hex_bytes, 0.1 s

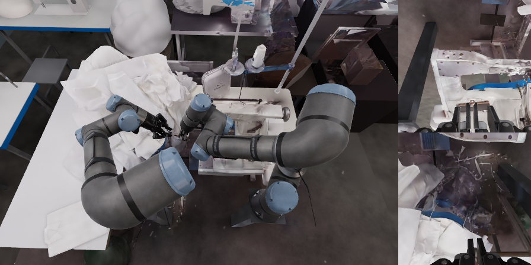R -90 925 484, -34 94 0, -3 -1 -100, 7. L -147 893 486, 64 76 -2, 3 0 100, 35. Camera 1166, 0 88 48, 100 0 0

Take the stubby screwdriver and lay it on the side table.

7FF8047FD800800800FFF80880185680080080099F
